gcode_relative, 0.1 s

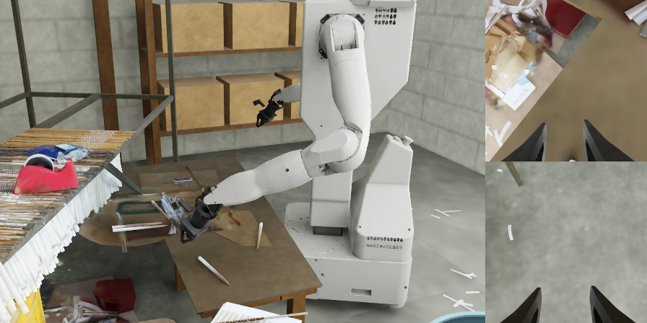R 363 -755 135, 52 -27 -81, -46 -89 0, 41. L 498 474 74, 50 -25 -83, -43 -90 1, 31. Base. Camera 120 1944 900, 12 -93 -34, -99 -13 0

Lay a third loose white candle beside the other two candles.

T1 G91 G1 X0.0 Y0.0 Z0.0 A0.0 B0.0 C0.0 S42.1
T2 G91 G1 X-12.1 Y15.1 Z-2.9 A1.1 B0.8 C-1.1 S31.9
